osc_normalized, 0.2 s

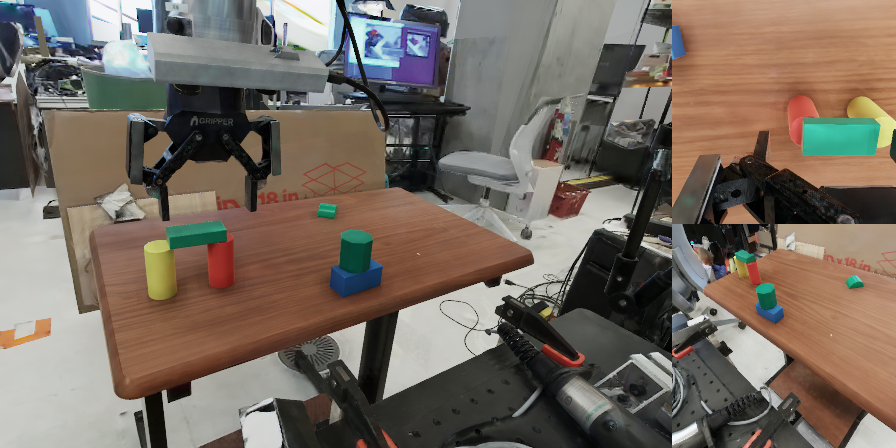R 525 214 95, 2 1 -100, -1 100 1, 83. Camera 112 310 273, 78 -49 -40, -50 -86 9

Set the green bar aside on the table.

[0.004, 0.008, -0.024, -0.008, 0.002, -0.004, -1.00]
